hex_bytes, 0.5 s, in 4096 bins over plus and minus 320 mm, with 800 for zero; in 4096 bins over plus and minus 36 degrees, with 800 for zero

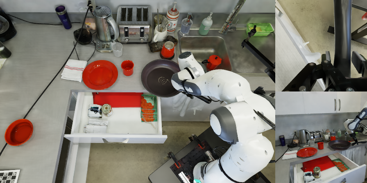R 365 1045 508, 36 90 -25, -57 0 -82, 44. Camera 1286, 0 89 45, 100 0 0

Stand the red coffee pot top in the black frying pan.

8017FD8008017F880A658
